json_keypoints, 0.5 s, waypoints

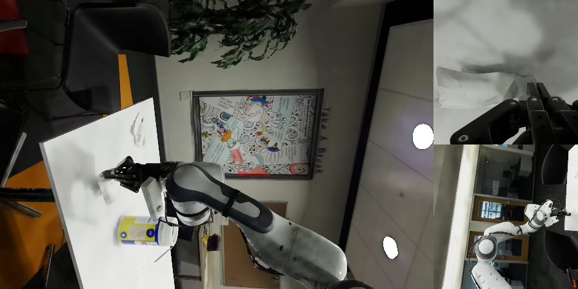R 590 -1 72, 0 0 -100, 18 98 0, 6. Camera 188 563 463, 68 -73 -10, 7 -6 100
{"arm": {"points": [589.9, -1.1, 192.3, 587.3, -13.8, 72.3, 592.0, 11.6, 72.3]}}

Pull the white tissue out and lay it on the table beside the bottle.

{"arm": {"points": [587.7, -1.0, 199.1, 582.1, -32.2, 79.1, 592.8, 30.2, 79.1]}}
